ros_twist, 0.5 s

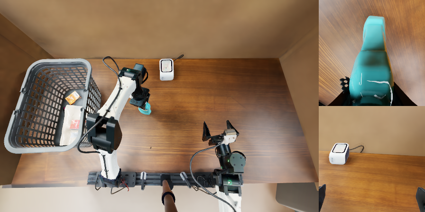R 248 -239 184, 99 10 -5, 10 -99 0, 104. L 370 111 125, -12 -19 -98, 92 -40 -4, 39. Camera 68 27 885, 36 1 -93, 0 -100 0

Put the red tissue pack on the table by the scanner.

right_twist: {linear: {x: 0.000, y: 0.000, z: 0.000}, angular: {x: 0.00, y: 0.00, z: 0.00}}
right_gripper: {position: 0.104}
left_twist: {linear: {x: 0.001, y: 0.000, z: -0.001}, angular: {x: 0.00, y: 0.00, z: 0.00}}
left_gripper: {position: 0.068}
